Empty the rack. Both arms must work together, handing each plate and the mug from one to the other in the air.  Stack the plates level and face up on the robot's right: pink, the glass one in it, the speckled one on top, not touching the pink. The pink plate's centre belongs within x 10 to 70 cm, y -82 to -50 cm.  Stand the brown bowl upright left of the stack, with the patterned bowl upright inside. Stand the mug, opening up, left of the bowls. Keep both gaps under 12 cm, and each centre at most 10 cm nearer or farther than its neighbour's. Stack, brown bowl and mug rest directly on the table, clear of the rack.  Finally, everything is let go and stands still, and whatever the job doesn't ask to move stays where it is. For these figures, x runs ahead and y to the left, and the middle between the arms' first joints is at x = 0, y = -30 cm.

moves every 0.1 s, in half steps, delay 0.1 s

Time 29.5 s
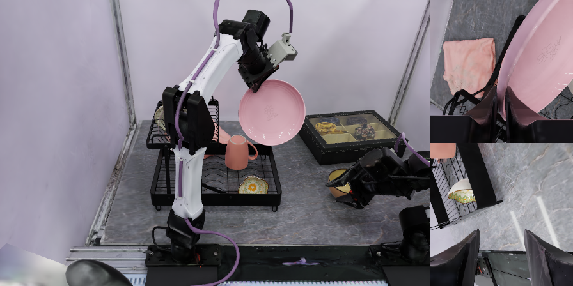C533 R586666438462557573556577469048 L537615493542573554538540416006

R479454528538524517500 L538540473473494488495
R473452523542522517500 L546548470470496485495
R472456521543522519500 L551562467464496487495
R478456529544526521500 L551562467462494488495
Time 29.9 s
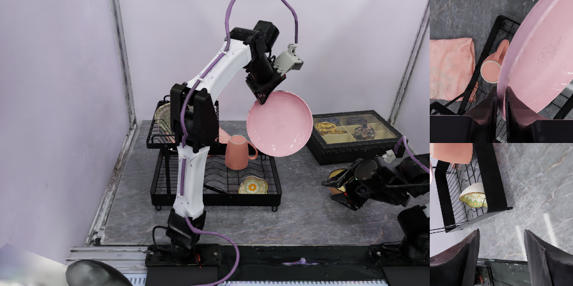C533 R582664439465545582555581479048 L543625492541579545540528413006

R484456533540526522500 L548550469467494488495
R488456527533524521500 L535530470473496488495
R492458521524518520500 L526520469476496489495
R493462514517514519500 L522510471478496490495
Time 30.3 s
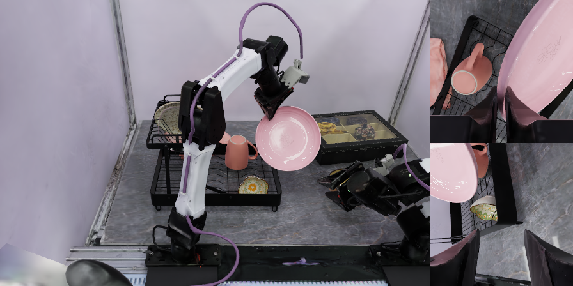C533 R580663441470532590552584487048 L549636490540585534543515411006

R497466512512510517500 L522510471478496490495
R498472510508508514500 L521510472481498491495
R499476507507508512500 L516502471483498490495
R501482506507506510500 L513496470485498491495
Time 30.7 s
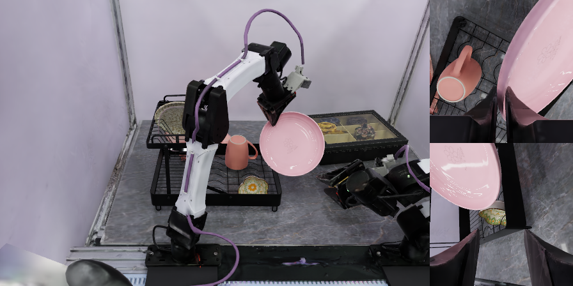C533 R580660442471527592548587489048 L552641490540587528544509411006

R500486504505504507500 L513496470485498491495
R499492503 L514500472484500494495
L512502473484500494495
L509498475484500494495
